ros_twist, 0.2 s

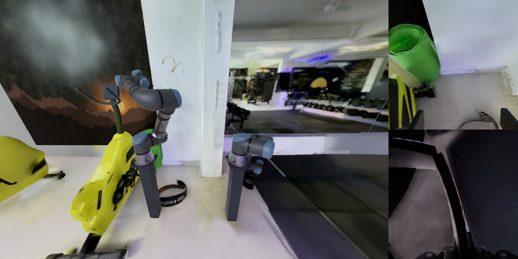R 406 -795 46, 1 6 -100, -27 -96 -6, 11. L 373 431 1078, 50 -1 -87, -4 -100 -1, 88. Camera -751 -82 1202, 94 5 -34, 5 -100 -2

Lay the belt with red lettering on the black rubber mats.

right_twist: {linear: {x: -0.003, y: 0.001, z: 0.006}, angular: {x: 0.00, y: 0.00, z: 0.00}}
right_gripper: {position: 0.000}
left_twist: {linear: {x: 0.000, y: 0.000, z: 0.000}, angular: {x: 0.00, y: 0.00, z: 0.00}}
left_gripper: {position: 0.088}
